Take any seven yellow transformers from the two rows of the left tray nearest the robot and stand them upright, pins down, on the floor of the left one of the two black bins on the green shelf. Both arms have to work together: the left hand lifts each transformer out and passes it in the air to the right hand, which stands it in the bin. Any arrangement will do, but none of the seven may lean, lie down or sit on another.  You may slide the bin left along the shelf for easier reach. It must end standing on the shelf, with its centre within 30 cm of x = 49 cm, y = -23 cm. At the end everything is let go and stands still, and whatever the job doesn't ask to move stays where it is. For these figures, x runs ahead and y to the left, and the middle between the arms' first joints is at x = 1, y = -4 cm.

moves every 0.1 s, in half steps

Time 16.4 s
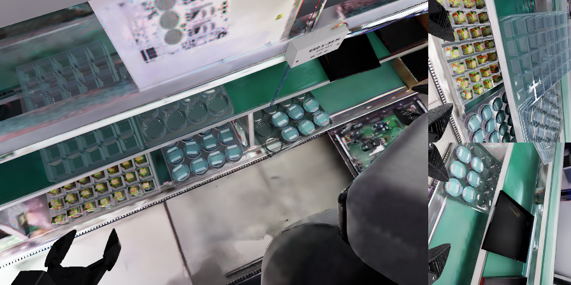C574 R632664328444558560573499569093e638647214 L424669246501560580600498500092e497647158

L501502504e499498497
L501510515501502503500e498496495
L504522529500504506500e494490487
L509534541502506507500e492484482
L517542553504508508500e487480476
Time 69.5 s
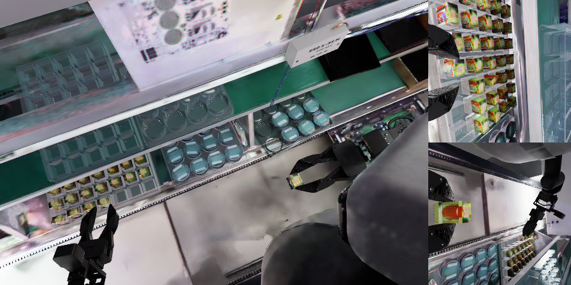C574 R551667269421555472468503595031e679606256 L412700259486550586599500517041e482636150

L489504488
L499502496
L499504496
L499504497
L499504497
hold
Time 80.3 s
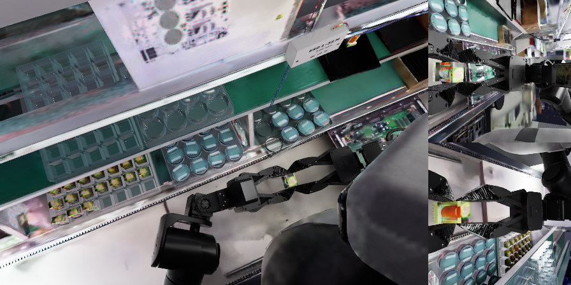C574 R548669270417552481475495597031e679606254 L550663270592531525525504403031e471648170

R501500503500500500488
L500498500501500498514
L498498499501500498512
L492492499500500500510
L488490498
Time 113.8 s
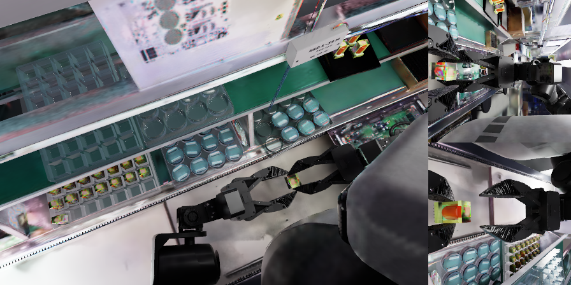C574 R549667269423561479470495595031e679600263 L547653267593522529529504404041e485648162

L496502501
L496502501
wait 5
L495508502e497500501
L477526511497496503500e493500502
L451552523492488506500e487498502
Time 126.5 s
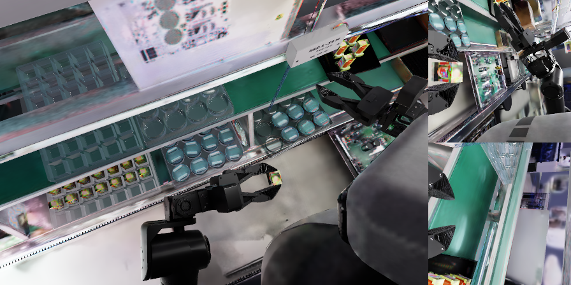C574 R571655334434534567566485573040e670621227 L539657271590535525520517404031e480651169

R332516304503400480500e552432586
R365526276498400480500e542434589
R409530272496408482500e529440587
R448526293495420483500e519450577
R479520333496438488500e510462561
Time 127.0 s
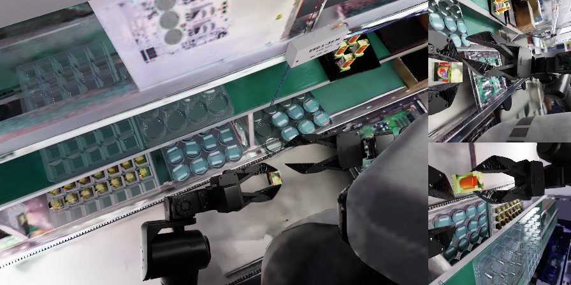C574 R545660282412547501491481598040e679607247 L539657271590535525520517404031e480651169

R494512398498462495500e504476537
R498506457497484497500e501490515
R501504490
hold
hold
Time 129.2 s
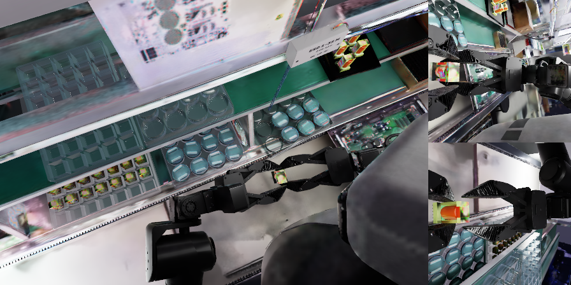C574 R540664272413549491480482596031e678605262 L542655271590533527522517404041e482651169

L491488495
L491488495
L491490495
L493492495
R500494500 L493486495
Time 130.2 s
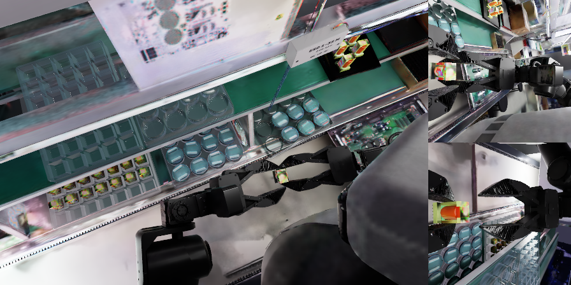C574 R540661272413549491480483596031e678603262 L539648269590533527522517404041e481651170

hold
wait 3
R499498510499504504490e501500496
R497492545497518509490e503502486
R506488598492540516490e506504470
R527484650489560524490e507502456
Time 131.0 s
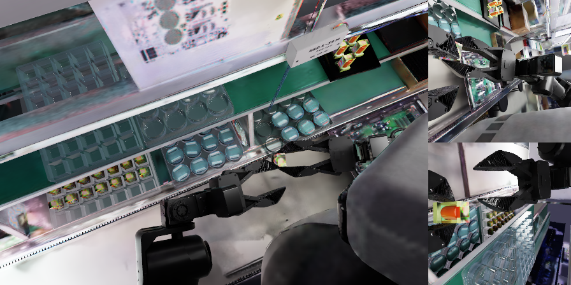C574 R540657286408539507501485599031e679603259 L539648269590533527522517404041e481651170

R567490694489578526490e509500444
R623502722490592522490e509494438
R682510728491600518490e508486435
R734514713495602515490e508480437
R767514676499596510490e504476440
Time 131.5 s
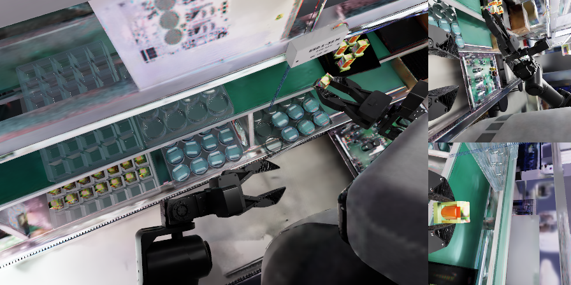C574 R574656336432525569571498571031e681601245 L539648269590533527522517404041e481651170

R767512627501586504490e504474448
R727506579502568501490e501476460
R642502538500540500490e500484477
R559502513500514500490e500492489
R514498503
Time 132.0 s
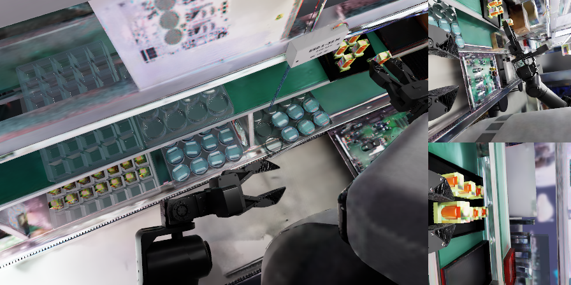C574 R619657356472523593596501529031e681597237 L539648269590533527522517404041e481651170

hold
hold
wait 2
R499510508495500496490
R497518516491500497490
R493518521491500497490
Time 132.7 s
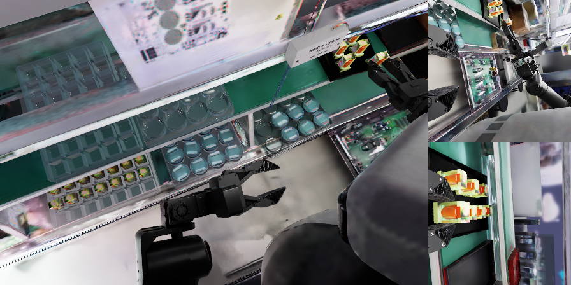C574 R620659357472527592596500529031e681596239 L539648269590533527522517404041e481651170

R493518521489500496490
R494516523489500496490
R495510520492500497490
R493508519
R495508521
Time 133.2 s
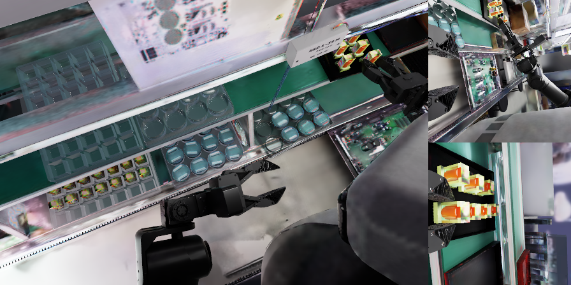C574 R618664362473535590596500528031e682596246 L539648269590533527522517404041e481651170

R494512517
R497516509
R499516504
R499512502
R499504502500500500514
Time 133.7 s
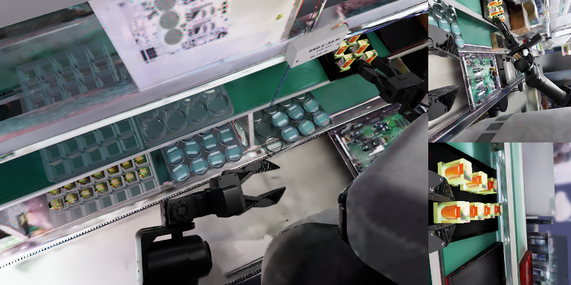C574 R618667363473535590596500528031e681597250 L539648269590533527522517404041e481651170

R499500502500500500511
R499498502500500500509
hold
hold
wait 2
R500498494
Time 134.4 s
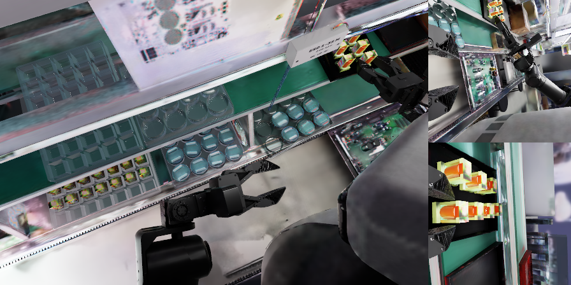C574 R618666364473535590596500528040e681597249 L539648269590533527522517404041e481651170

R502496488
R504494482
R505494479
R505492479
R505494480
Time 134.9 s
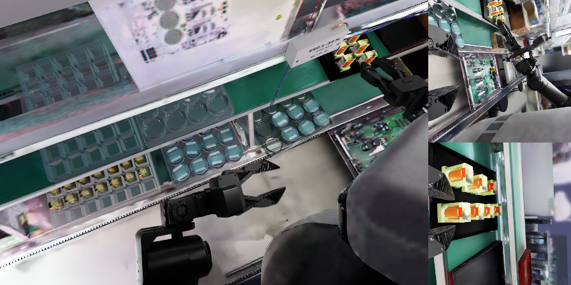C574 R619664360474535590596500528040e682596244 L539648269590533527522517404041e481651170

R504494482
R503496484
R506488483
R505482480
R505478480
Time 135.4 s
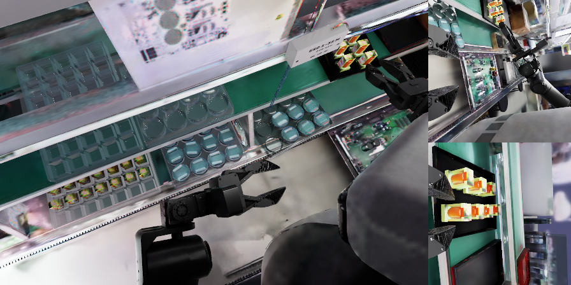C574 R620661356474535590596500528040e682594238 L539648269590533527522517404041e481651170

R505478480
R505484485
R503492492
R499500496
hold
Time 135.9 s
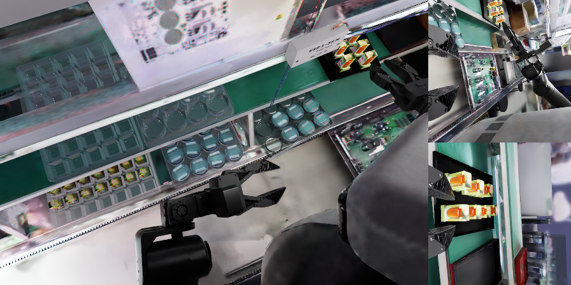C574 R621658354473535590596500528040e681592233 L539648269590533527522517404041e481651170

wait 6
R505498487e499494485
R516490455499500502500e492478451
R527478423e483454417
R533468408e473434403
R526464416e469430415
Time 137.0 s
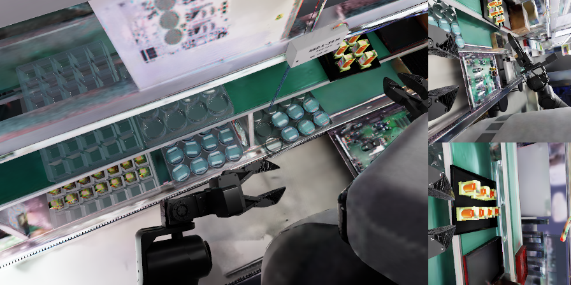C574 R625653338473535590596501529040e678584219 L539648269590533527522517404041e481651170

R516472442501502498500e475446446
R507488475e488476479
R502500494
hold
hold
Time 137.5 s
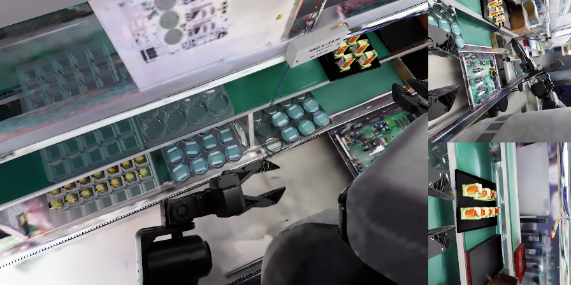C574 R627651333474534590596501528040e675578213 L539648269590533527522517404041e481651170

hold
hold
hold
hold
hold
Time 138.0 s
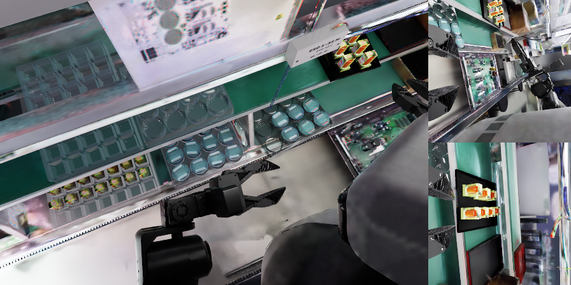C574 R627651333474534590596500528040e675578213 L539648269590533527522517404041e481651170

hold
hold
hold
hold
hold
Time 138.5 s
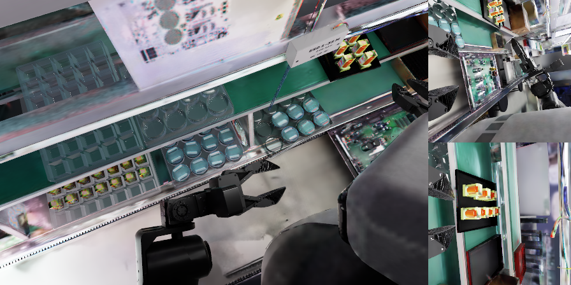C574 R627651333474534590596501528040e675578213 L539648269590533527522517404041e481651170

done
